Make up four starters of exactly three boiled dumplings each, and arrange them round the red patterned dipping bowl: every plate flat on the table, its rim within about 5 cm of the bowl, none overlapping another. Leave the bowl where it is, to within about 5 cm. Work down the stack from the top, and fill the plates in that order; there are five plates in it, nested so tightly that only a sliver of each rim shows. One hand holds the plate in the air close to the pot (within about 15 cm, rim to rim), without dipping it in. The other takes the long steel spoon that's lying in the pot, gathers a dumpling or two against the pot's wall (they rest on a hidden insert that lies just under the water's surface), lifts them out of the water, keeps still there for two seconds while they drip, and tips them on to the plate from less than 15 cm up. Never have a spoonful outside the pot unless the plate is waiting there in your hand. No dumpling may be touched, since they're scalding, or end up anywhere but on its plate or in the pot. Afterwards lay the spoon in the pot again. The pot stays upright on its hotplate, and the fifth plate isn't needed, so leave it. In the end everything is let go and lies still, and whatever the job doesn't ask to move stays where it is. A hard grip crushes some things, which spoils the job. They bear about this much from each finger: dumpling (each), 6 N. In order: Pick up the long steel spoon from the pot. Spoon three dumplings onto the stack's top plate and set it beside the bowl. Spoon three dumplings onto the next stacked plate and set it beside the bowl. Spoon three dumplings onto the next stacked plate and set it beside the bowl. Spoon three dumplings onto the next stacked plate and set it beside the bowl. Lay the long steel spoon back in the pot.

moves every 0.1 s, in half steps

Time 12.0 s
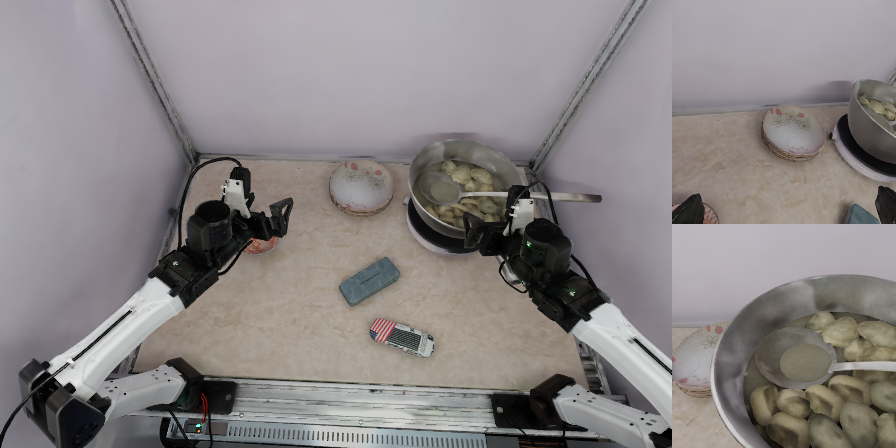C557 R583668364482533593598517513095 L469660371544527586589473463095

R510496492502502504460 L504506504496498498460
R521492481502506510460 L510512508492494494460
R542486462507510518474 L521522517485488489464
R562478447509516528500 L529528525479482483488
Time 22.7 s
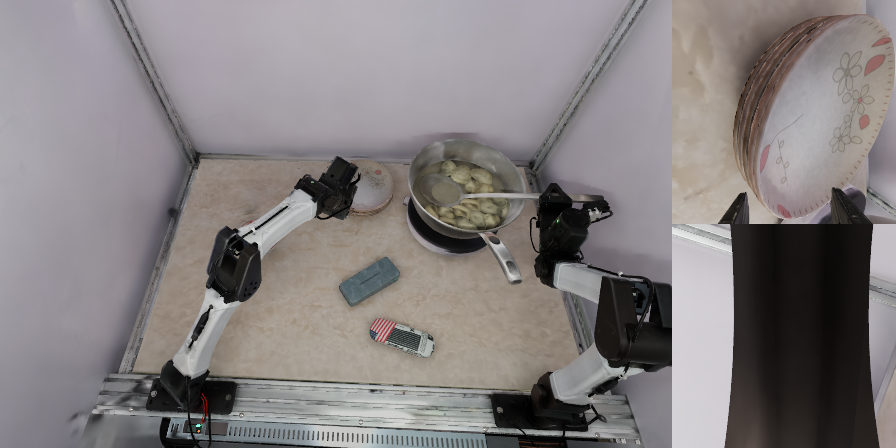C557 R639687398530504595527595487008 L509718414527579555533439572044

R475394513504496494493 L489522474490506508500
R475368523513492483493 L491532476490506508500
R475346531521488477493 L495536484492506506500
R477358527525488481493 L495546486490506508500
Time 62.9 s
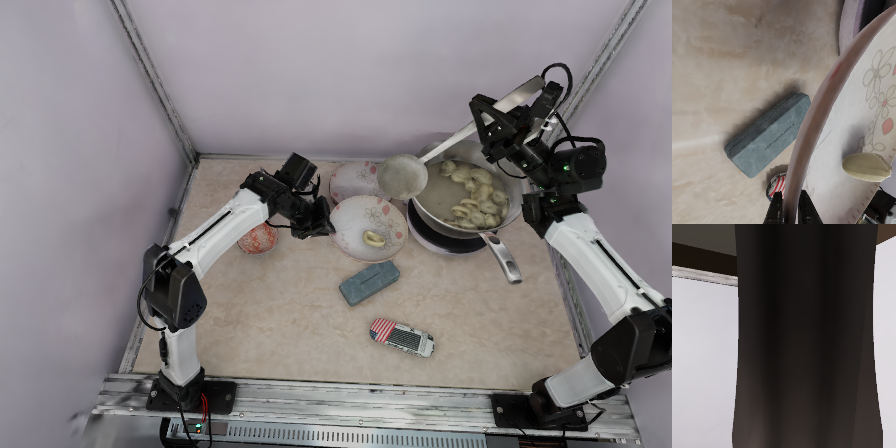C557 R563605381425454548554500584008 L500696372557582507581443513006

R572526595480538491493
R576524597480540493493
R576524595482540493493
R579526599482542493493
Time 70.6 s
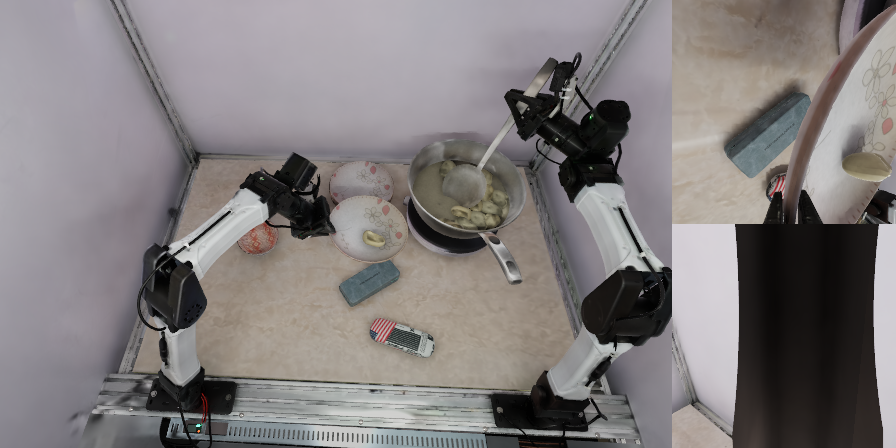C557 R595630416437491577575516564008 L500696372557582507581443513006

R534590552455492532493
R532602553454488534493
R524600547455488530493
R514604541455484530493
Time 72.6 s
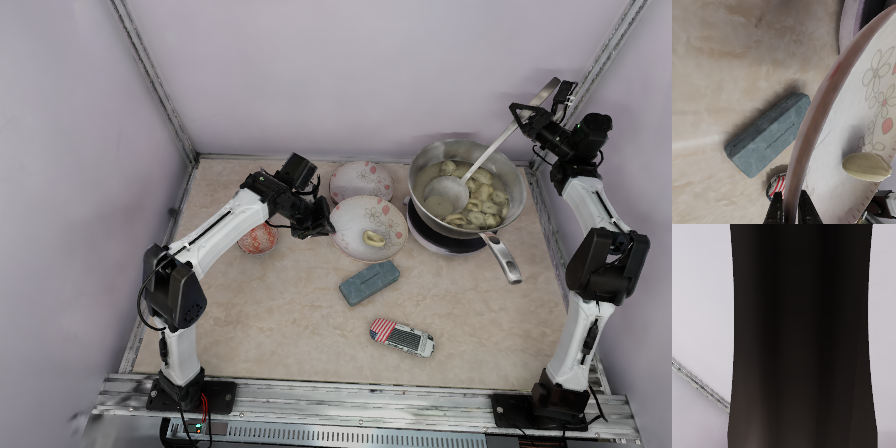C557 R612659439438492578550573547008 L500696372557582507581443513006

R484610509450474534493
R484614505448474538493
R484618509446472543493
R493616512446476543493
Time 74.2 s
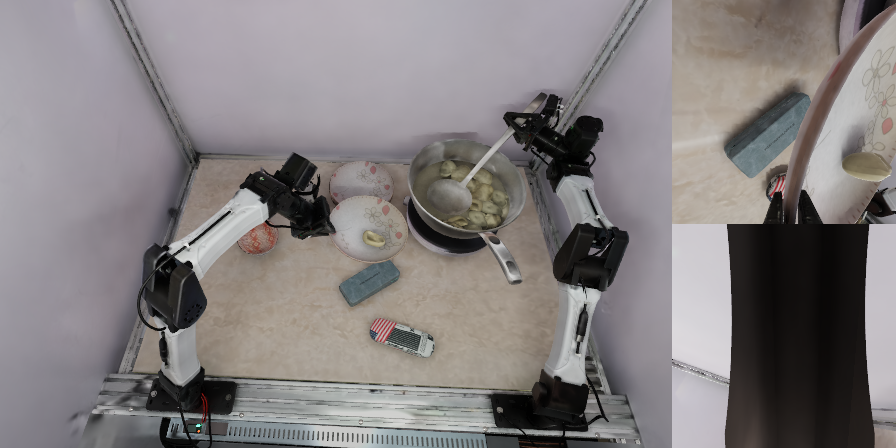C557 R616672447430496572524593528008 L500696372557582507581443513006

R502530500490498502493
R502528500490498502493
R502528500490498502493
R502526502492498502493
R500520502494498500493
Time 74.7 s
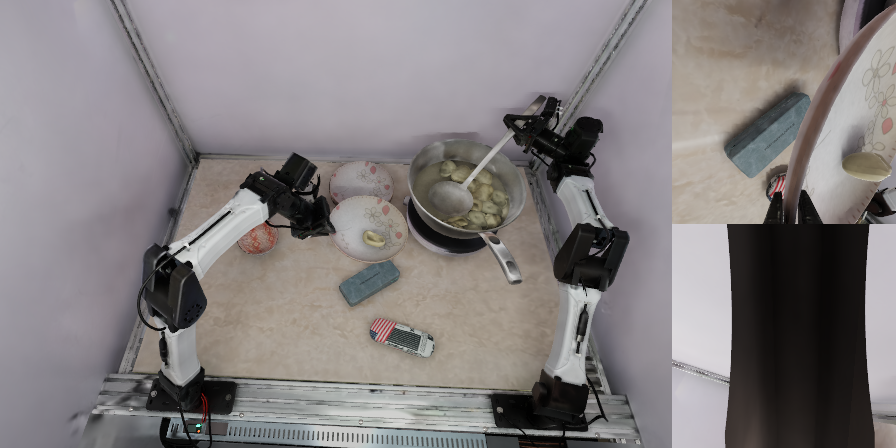C557 R616675447430498571523594525008 L500696372557582507581443513006

R500514502
R498504500
R498492498
R498486498
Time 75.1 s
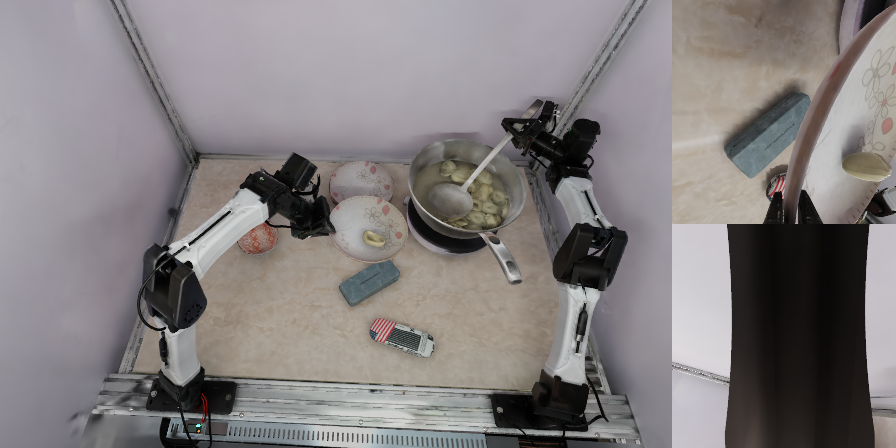C557 R616678447429500571523595523008 L500696372557582507581443513006

R498486498
R498486498
R500486498
R500488498
R498488498
R500488498
R504474498506502496493
R506460498510504494493
R512424493517510483493
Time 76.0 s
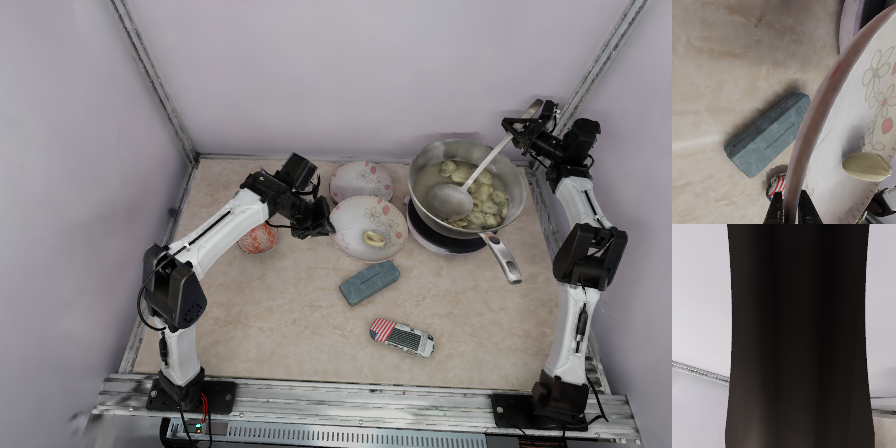C557 R616677447429500571524594524008 L500696372557582507581443513006

R520390489525516477493
R521358481533520468493
R523332473538524464493
R517350473533520472493
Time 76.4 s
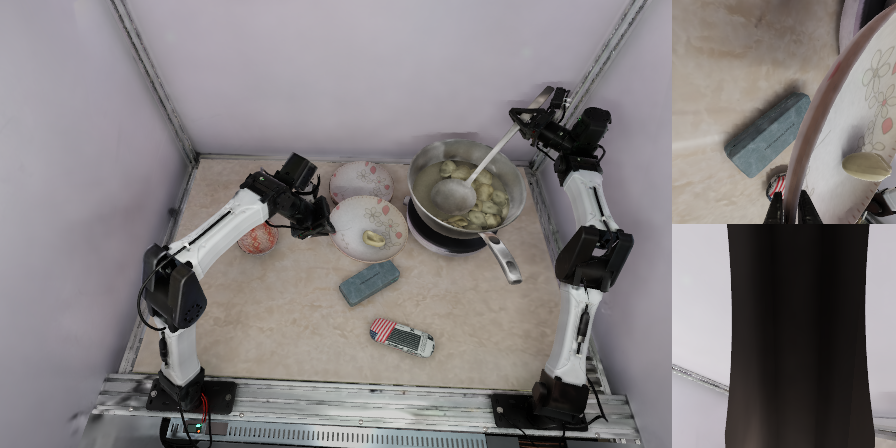C557 R618666446433501575537587532008 L500696372557582507581443513006

R511348467533520470493
R507358468533522470493
R505364468533526466493
R498358462536526464493
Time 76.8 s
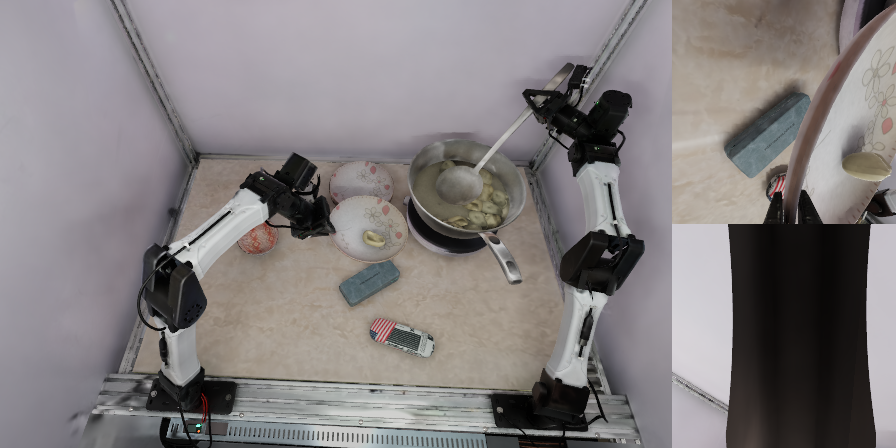C557 R620650443439499580551576540008 L500696372557582507581443513006

R488352455538526462493
R482346449542526460493
R469350445542526460493
R461356444542526460493
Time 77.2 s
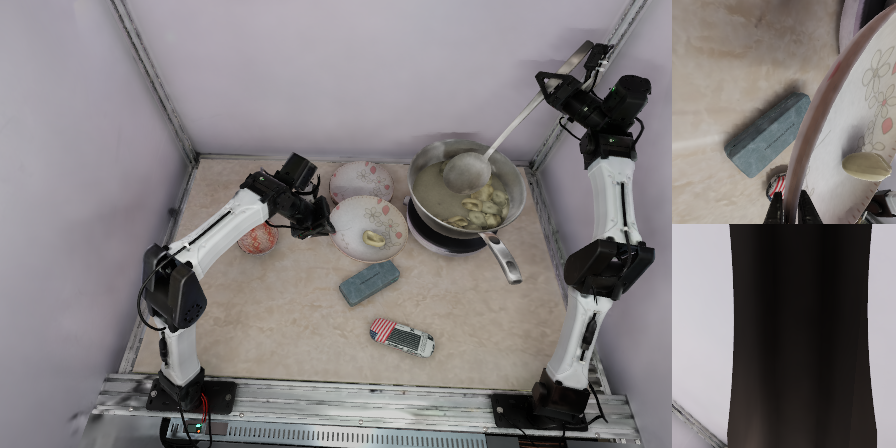C557 R619634438447496585568559545008 L500696372557582507581443513006

R455368442542526460493
R457378442542526460493
R457396446540528462493
R458406450540528462493
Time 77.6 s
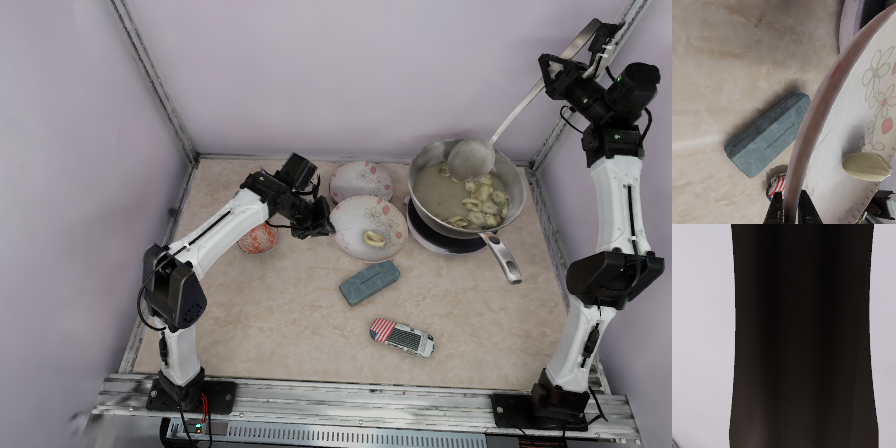C557 R611619431453490588580537547008 L500696372557582507581443513006

R456420456540528462493
R454420456542528462493
R466430461537524470493
R478436467533520478493
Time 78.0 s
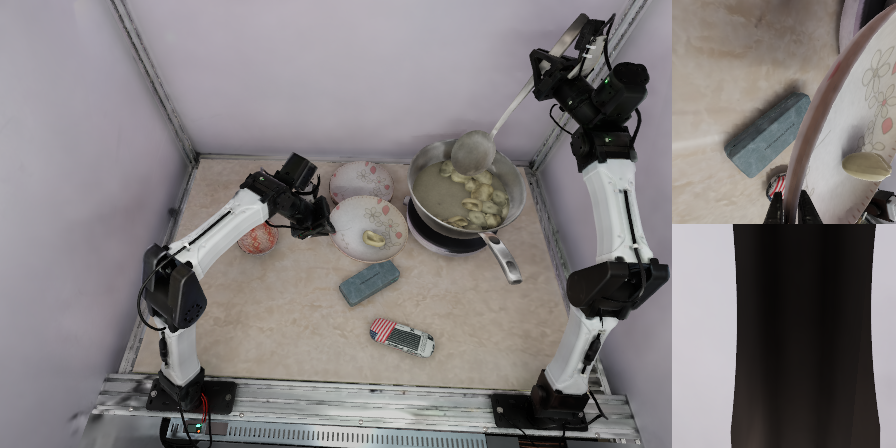C557 R604614426458487590588518544008 L500696372557582507581443513006

R489442472529518485493
R497450478524514489493
R497458480520510493493
R495458480516508495493
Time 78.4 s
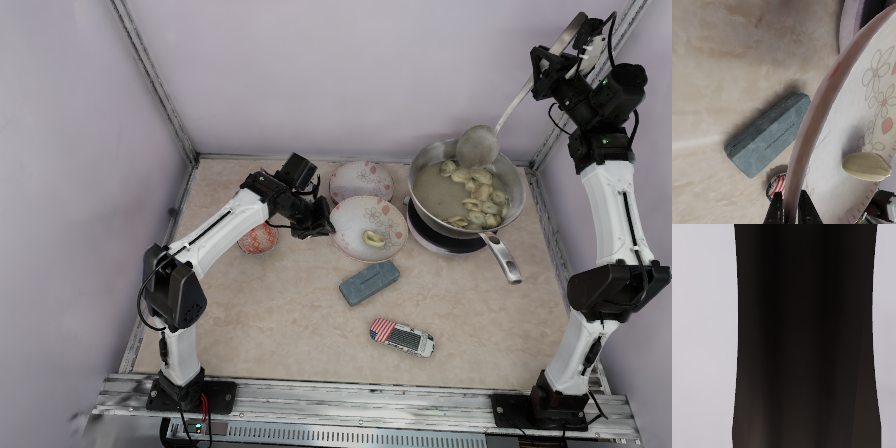C557 R603612426461485591591511541008 L500696372557582507581443513006

R495458480516506497493
R495458478514506499493
R493458478514504499493
R493460480514504499493
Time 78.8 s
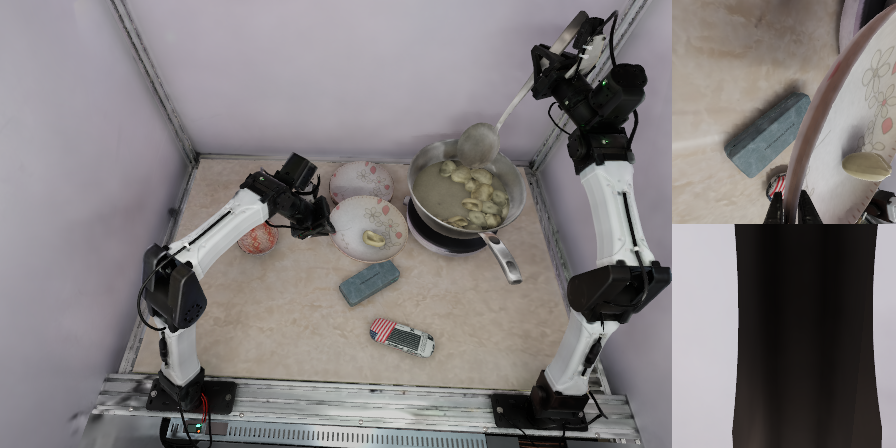C557 R603610425463483591591510539008 L500696372557582507581443513006

R495468484512502499493
R500482492506502500493
hold
R502514508
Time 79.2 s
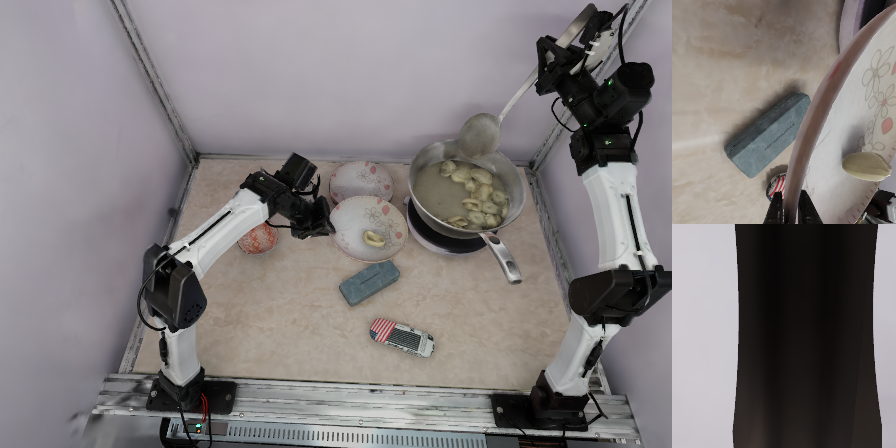C557 R602605422463477590592507539008 L500696372557582507581443513006

R502516510
R500516510
R502516508
R500516508
R500516508
R500514508
R502514508
R500512508
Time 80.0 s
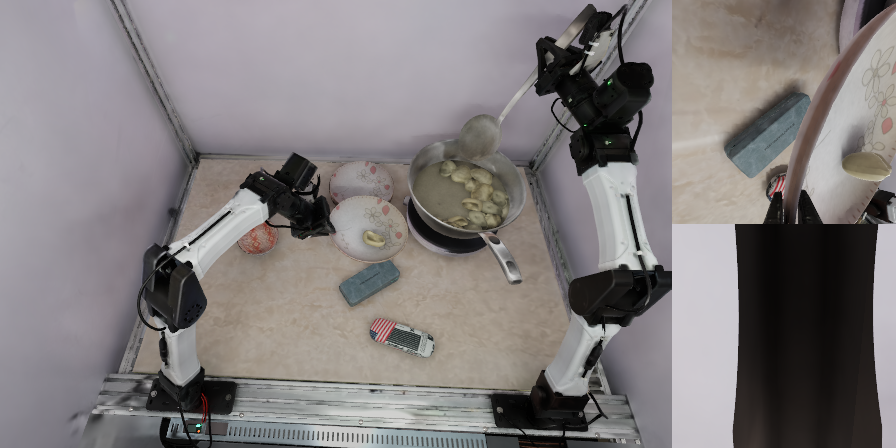C557 R602605423463478591592508539008 L500696372557582507581443513006

R500510506
R500508506
R500506506
R500506506
R498506504
R500506504
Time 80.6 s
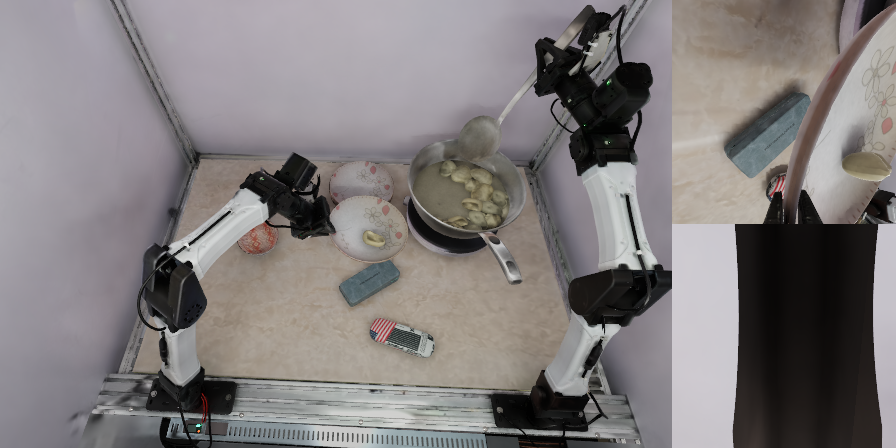C557 R603606423463479591592508539008 L500696372557582507581443513006

R500504502
R500502502
hold
R492502492500504496493
R487502481498510492493
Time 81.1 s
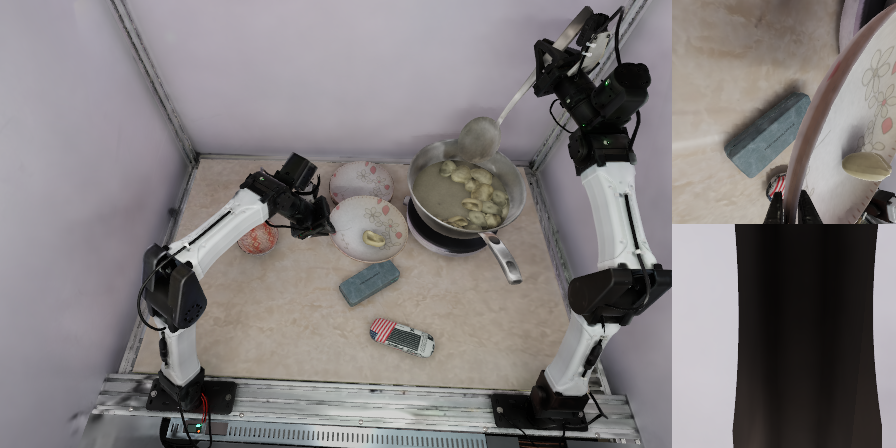C557 R602608424464481591592508538008 L500696372557582507581443513006

R476504459495522482493
R465488432497532474493
R462462404501538468493
R467442391506542464493
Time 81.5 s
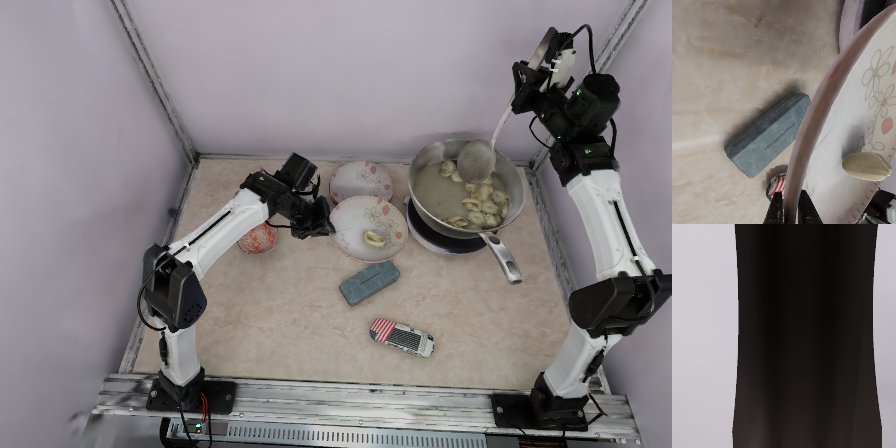C557 R594617420471493596596500529008 L500696372557582507581443513006

R481448399506546462493
R492474414502550462493
R497504432496554462493
R497522442492554462493
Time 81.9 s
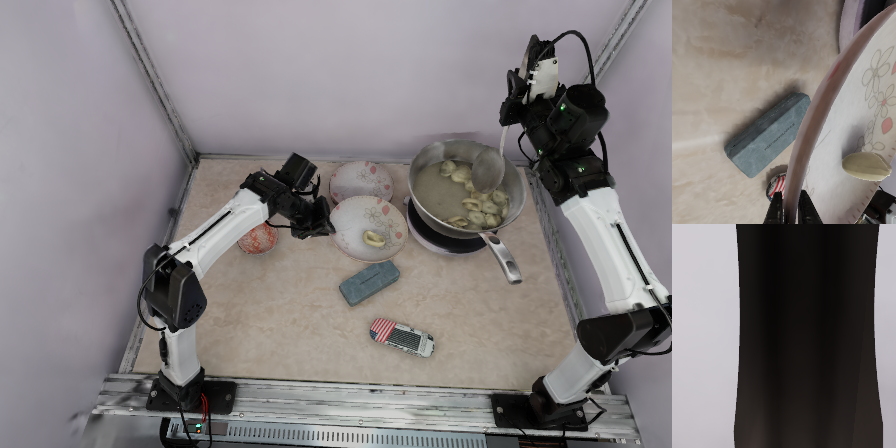C557 R587615409487497599598483512008 L500696372557582507581443513006

R504528450492550464493
R512526451497544470493
R520526459501534480493
R522522465507524488493
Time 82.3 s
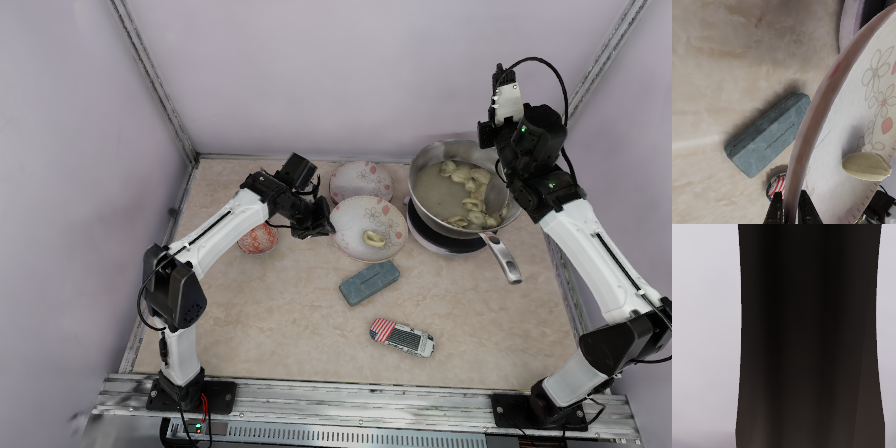C557 R583626405503505600595469499008 L500696372557582507581443513006

R517508471514516495493
R511522481510512498493
R504532492504510498493
R500544500500508496493
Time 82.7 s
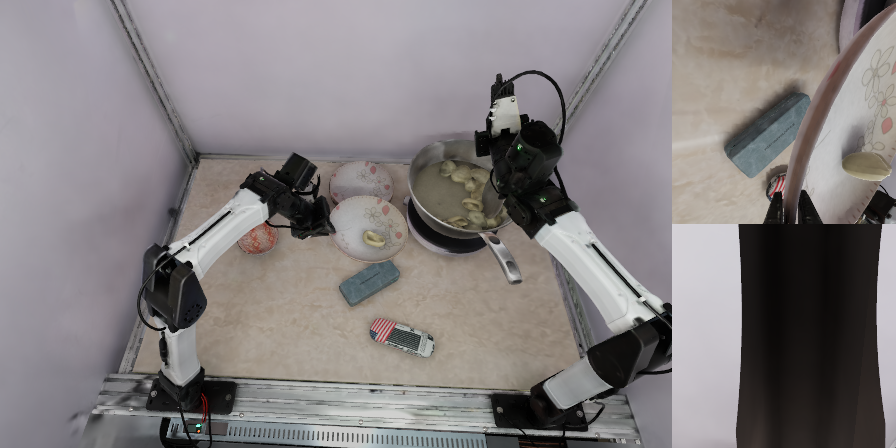C557 R583628402506499600595469494008 L500696372557582507581443513006

R518538499498512502493
R536526494500514510493
R564520491501520522493
R586518488502524534493
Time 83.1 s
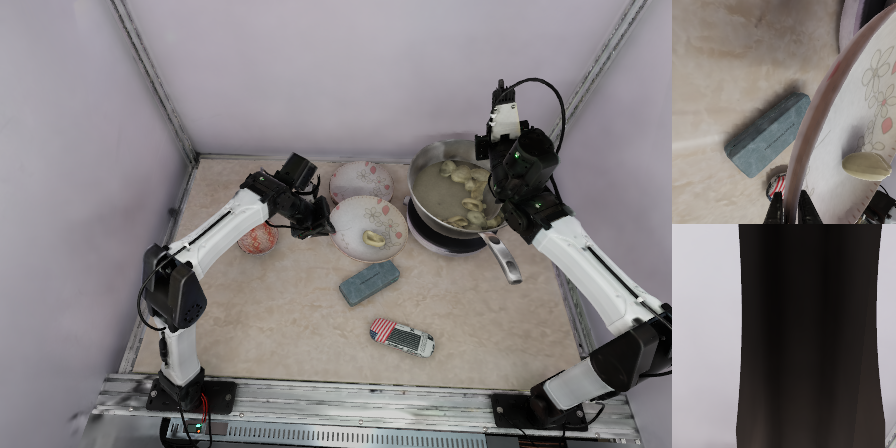C557 R586629401511495599595473489008 L500696372557582507581443513006

R580518492499522532493
R588522488500522536493
R587528486498522538493
R573528487498518534493
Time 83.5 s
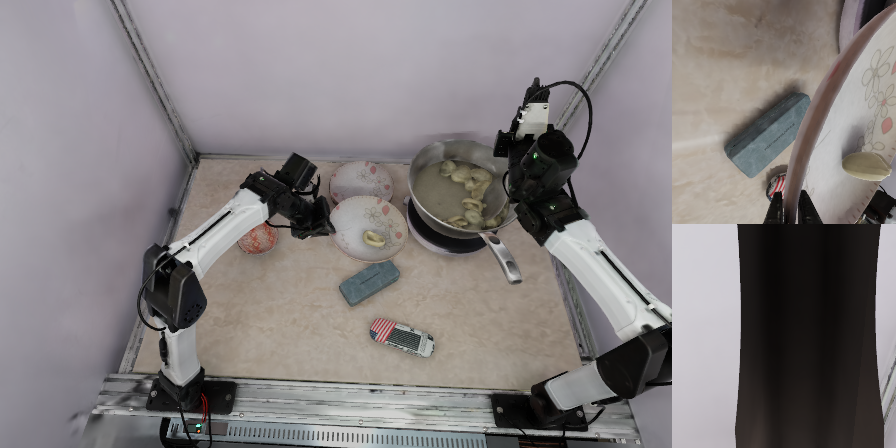C557 R598628400521494597597488478008 L500696372557582507581443513006

R577536480500520538493
R579542474500520540493
R565542475500516534493
R567550471502514538493
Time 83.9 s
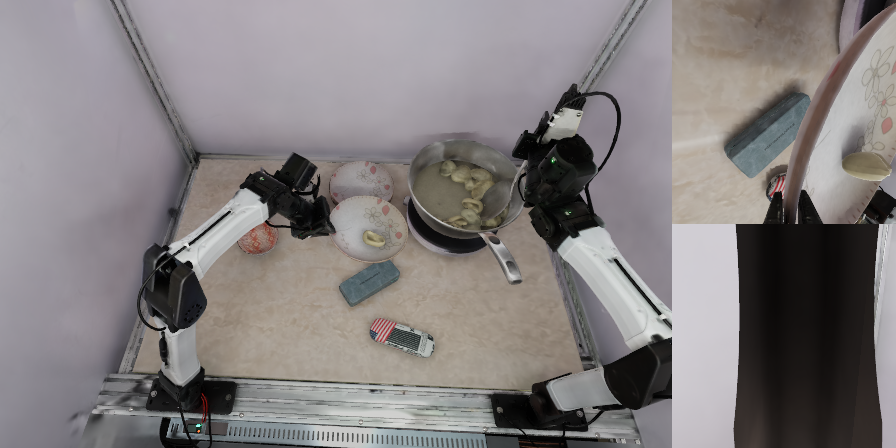C557 R609628396532494595595504468008 L500696372557582507581443513006

R565556467504514538493
R557554469502510534493
R557564469502512538493
R557570467504510540493
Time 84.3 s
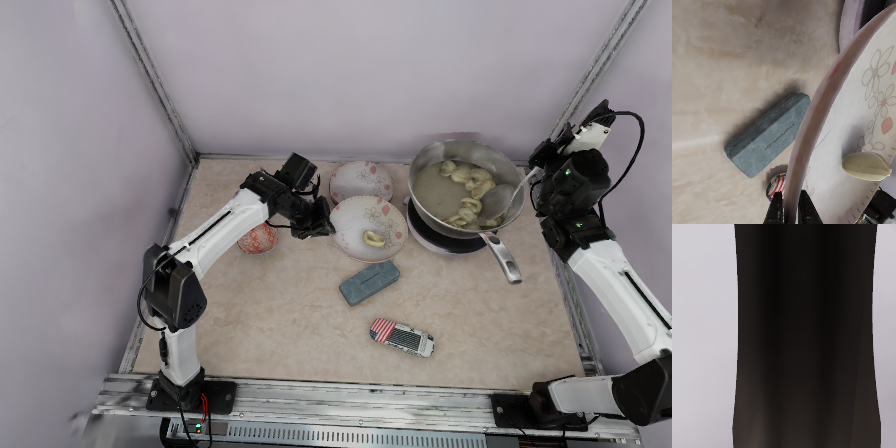C557 R619631390540493591590520462008 L500696372557582507581443513006

R547568470502508536493
R539576466504512538493
R530582465506514540493
R508584466508518538493
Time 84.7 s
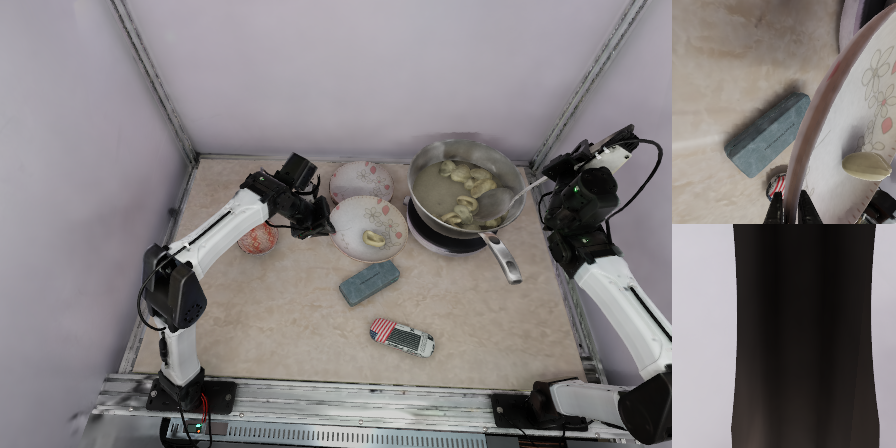C557 R627637383549494587582538456008 L500696372557582507581443513006

R487582475506518536493
R456564502501514524493
R433548523497510514493
R432536547494502506493
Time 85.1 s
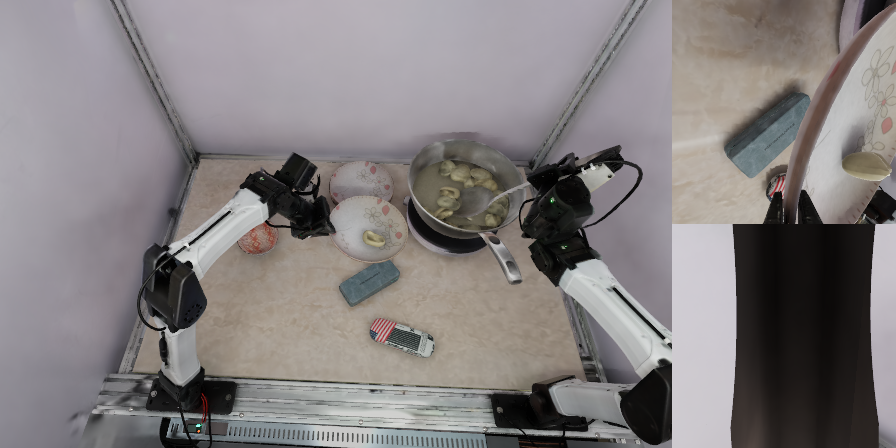C557 R621643383555495583573550454008 L500696372557582507581443513006

R439526561492494500493
R445520575490482498493
R448518580490474496493
R446516587490464494493
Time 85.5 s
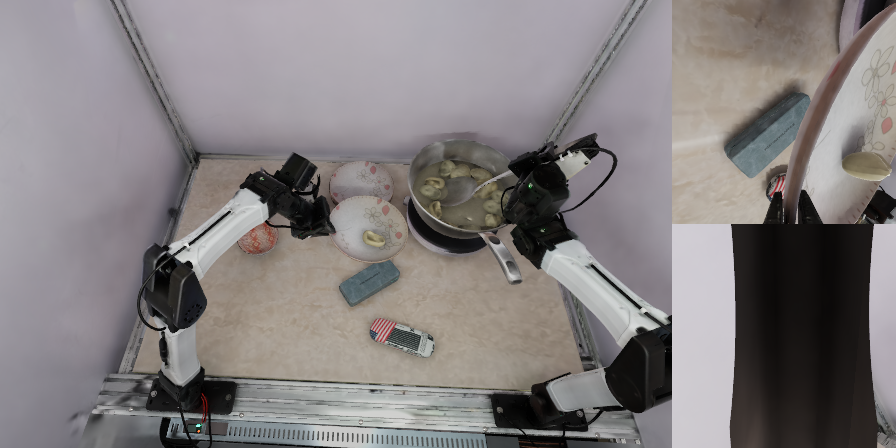C557 R614644392552495585574552457008 L500696372557582507581443513006

R444516591490458494493
R442518593490452494493
R440518593488450495493
R463528574490456502493
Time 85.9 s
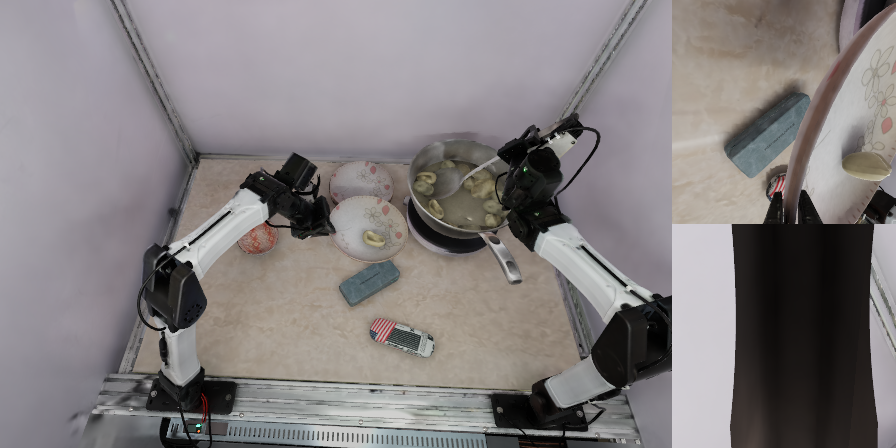C557 R608644405536495593581551471008 L500696372557582507581443513006

R484538553492462510493
R517556525495472522493
R538568508497480530493
R534566498499484530493
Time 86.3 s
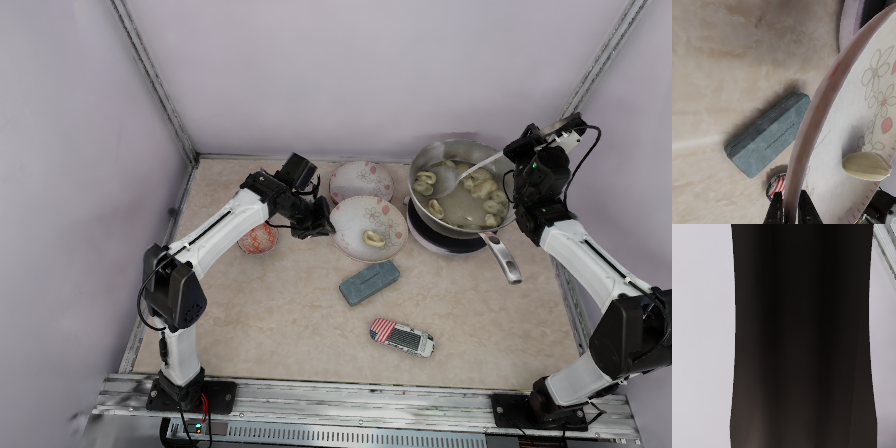C557 R613649409528497596577560479008 L500696372557582507581443513006

R536566490501488532493
R535566486502488536493
R527556487501488530493
R526562489504488536493
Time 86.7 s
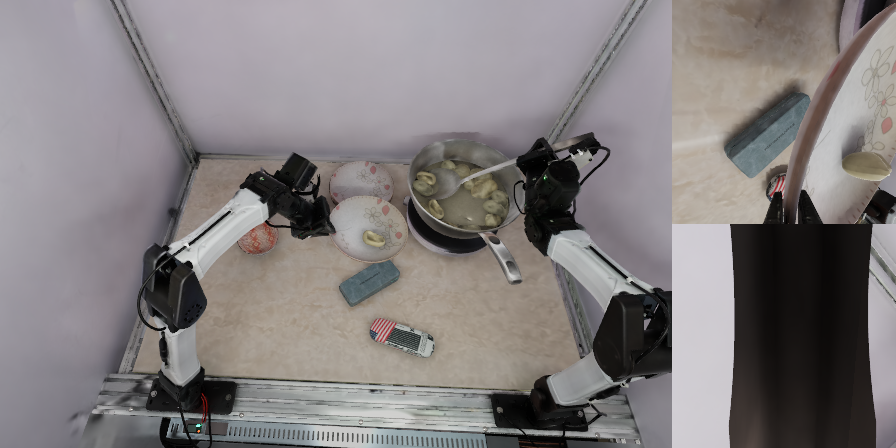C557 R622658407529499596567572481008 L500696372557582507581443513006

R526564489506488540493
R516552489505488532493
R512558491508488538493
R510562494512488542493
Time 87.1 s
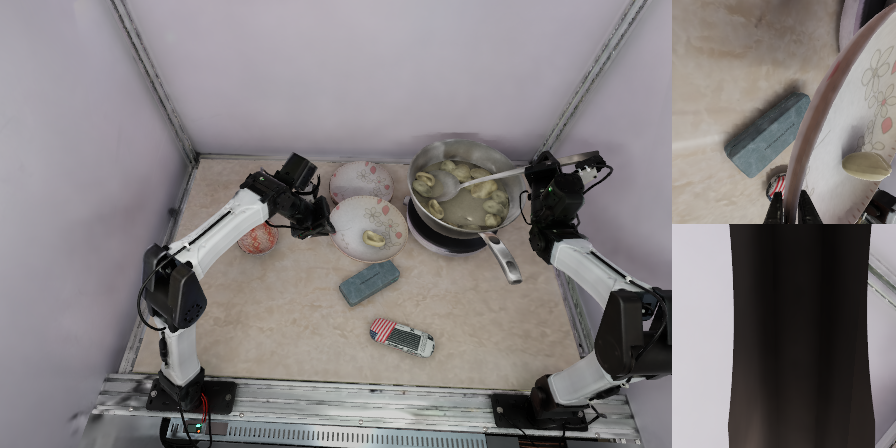C557 R627667405529501596555582482008 L500696372557582507581443513006

R508548496512490536493
R508552498512488540493
R508546500514488539493
R512546497516488539493
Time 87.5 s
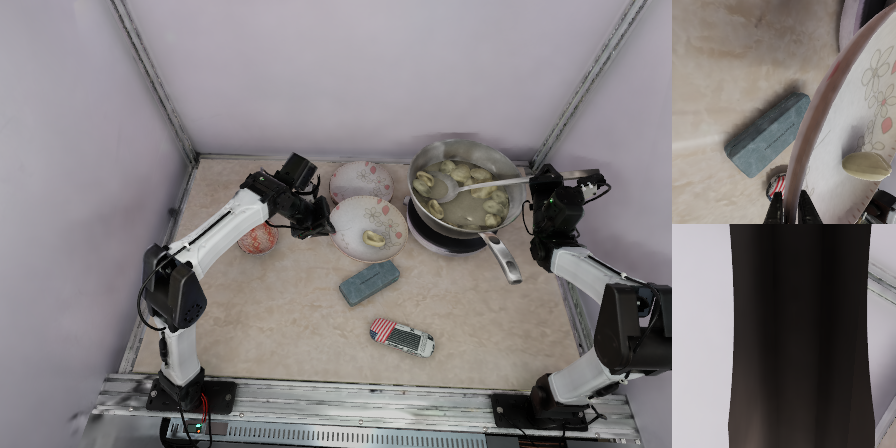C557 R632677404529503596542589484008 L500696372557582507581443513006

R514524497516488533493
R514500497513488525493
R516480495513490517493
R514456495510492508493
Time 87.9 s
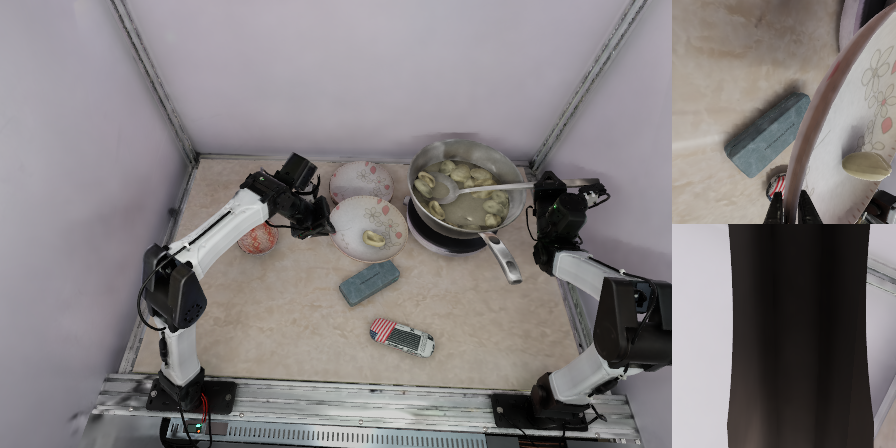C557 R635682404526505596534593486008 L500696372557582507581443513006

R514438493510494500493
R508438494510496498493
R502434494512496499493
R500432496514496499493
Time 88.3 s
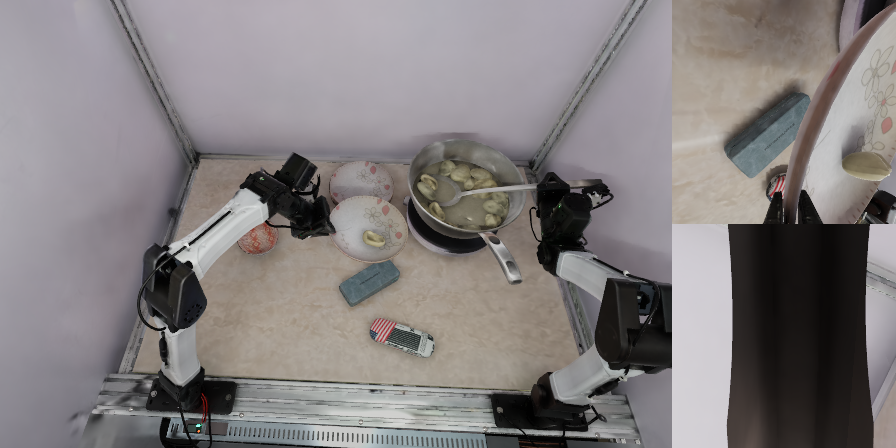C557 R636683403526507596534593484008 L500696372557582507581443513006

R500434498514496499493
R500434498516496499493
R500434496516496499493
R500436496516498499493
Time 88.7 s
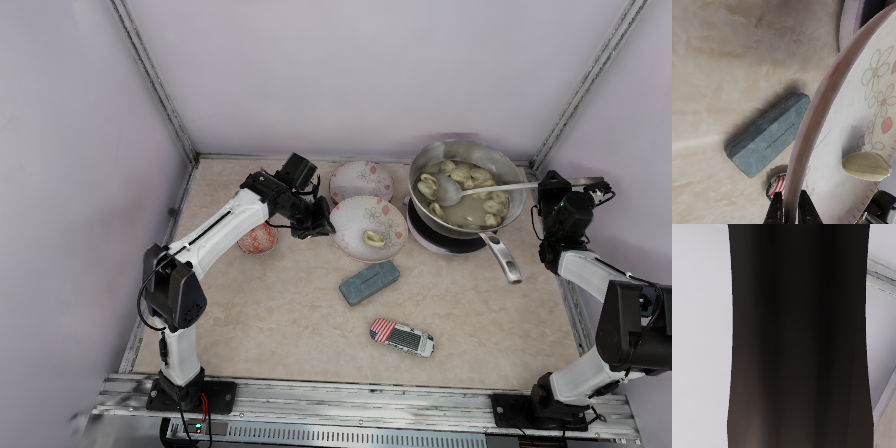C557 R636679403524506597535593486008 L500696372557582507581443513006

R500450498514498501493
R502472500508500502493
R502496500
R504508500
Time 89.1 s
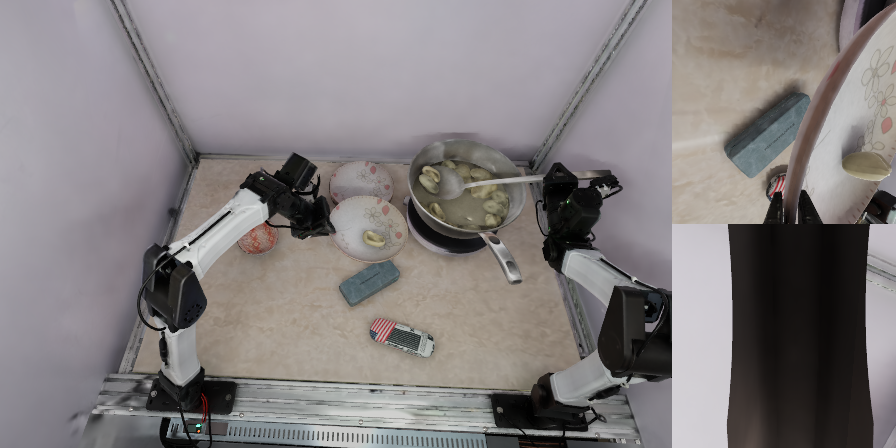C557 R636673403523501597535593491008 L500696372557582507581443513006

R502508500
R502508500
R502508500
R502508500
R502508500
R500508500
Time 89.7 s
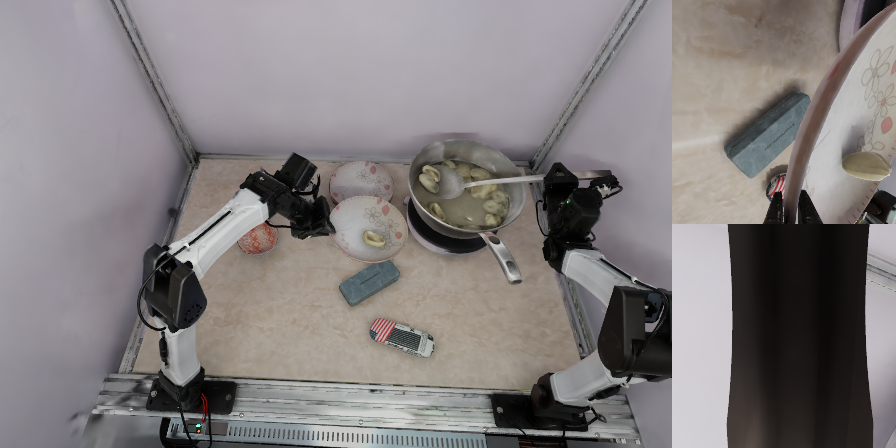C557 R636673403523501597534593491008 L500696372557582507581443513006

R500508500
R500508502
R500508502
R500510502
R500510502
